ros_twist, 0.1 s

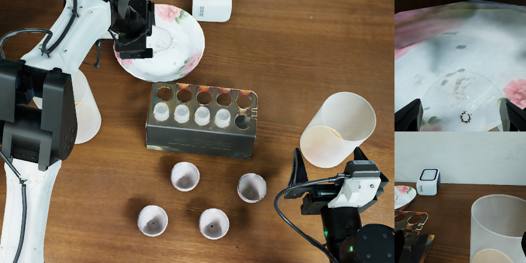R 245 -238 183, 99 7 -9, 6 -100 -4, 99. L 550 77 50, 29 -34 -89, 95 -1 31, 66. Camera 4 3 856, 38 -4 -92, 1 -100 4

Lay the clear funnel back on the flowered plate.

right_twist: {linear: {x: 0.000, y: 0.000, z: 0.000}, angular: {x: 0.00, y: 0.00, z: 0.00}}
right_gripper: {position: 0.099}
left_twist: {linear: {x: -0.003, y: 0.001, z: 0.002}, angular: {x: 0.00, y: 0.01, z: -0.03}}
left_gripper: {position: 0.061}
